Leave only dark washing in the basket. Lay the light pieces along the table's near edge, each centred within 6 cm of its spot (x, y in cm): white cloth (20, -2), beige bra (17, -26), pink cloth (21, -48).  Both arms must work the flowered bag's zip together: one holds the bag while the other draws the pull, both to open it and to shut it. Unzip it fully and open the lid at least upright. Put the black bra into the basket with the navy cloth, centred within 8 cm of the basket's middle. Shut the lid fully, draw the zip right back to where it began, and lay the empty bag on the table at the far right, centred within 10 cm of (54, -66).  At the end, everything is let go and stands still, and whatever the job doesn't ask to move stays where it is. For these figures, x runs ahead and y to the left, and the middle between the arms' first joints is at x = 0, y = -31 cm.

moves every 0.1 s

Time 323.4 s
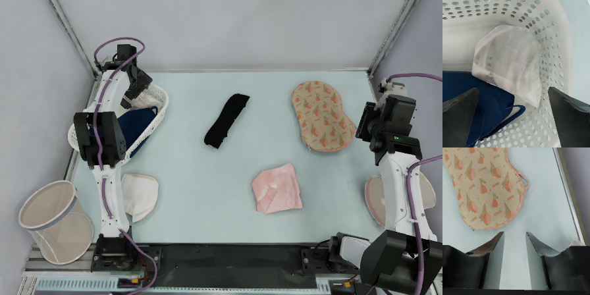C560 R600689374520560578597500475028 L414720432470583547560478577087

L500524503498500497500
L499520502499500497500
L499518501499500497500
L499515501499500497500
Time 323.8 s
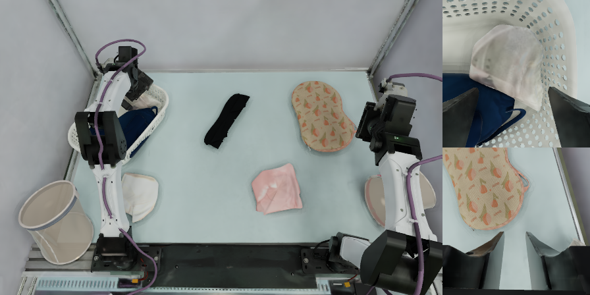C560 R600689374520560578597500475028 L415722432470583547560479577087

L499514501499500497500
L499513501
L499513501
L498513500
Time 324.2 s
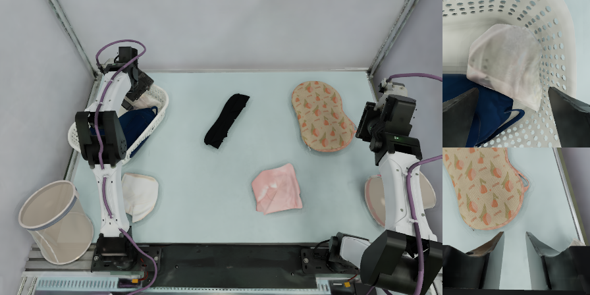C560 R600689374520560578597500475028 L415723433471583547560477576087

L497511499
L497507499
L498502500
L500498500
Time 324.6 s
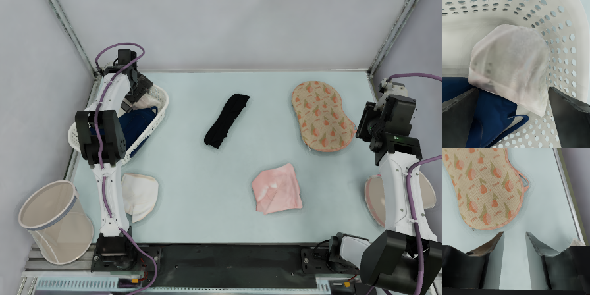C560 R600689374520560578597500475028 L414726433472584546560478577087

L501498500
L501498499
L501497500
L501497500
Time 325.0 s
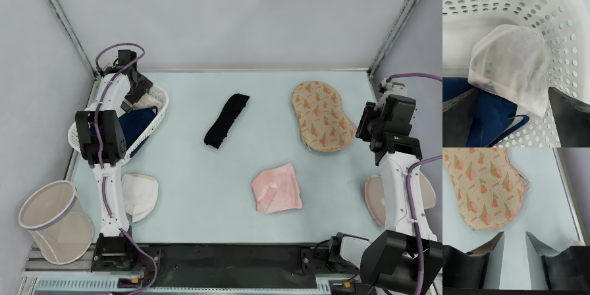C560 R600689374520560578597500475028 L414726432472584546560478577087

L501497500
L501497500
L501497500
L501497500
L500497500
L501497500
L500497500
L500497500
L500497500
L500497500
L500500501
L499503502
L498506502
L498508503
L498511504
L498514503
L498517503
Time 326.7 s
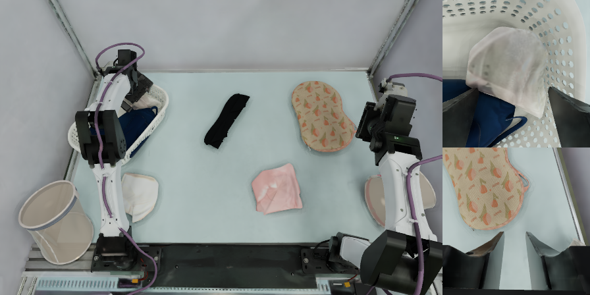C560 R600689374520560578597500475028 L414726433472584547560477577087

L497520502
L497522503
L497524503
L496526502
